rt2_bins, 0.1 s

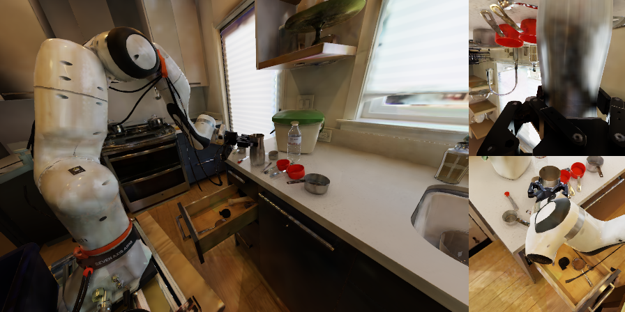R 653 -69 123, 48 -86 -18, 87 49 0, 71. Camera 48 -487 379, 65 64 -40, 67 -73 -9

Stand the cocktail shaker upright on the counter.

0 128 128 128 128 128 128 166
